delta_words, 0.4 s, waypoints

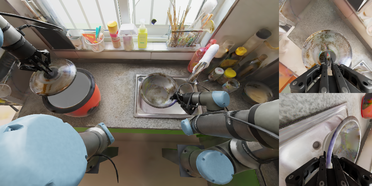R 227 722 295, -51 80 32, -68 -60 42, 18. L -463 445 339, 1 100 0, 71 0 70, 13. Camera 917, -1 90 43, 100 1 0

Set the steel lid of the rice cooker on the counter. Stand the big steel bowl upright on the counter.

R left 60 up 79 tipaway 1 cw 21 tipleft 1 close 18 L left 127 down 6 away 88 tipaway 0 close 13
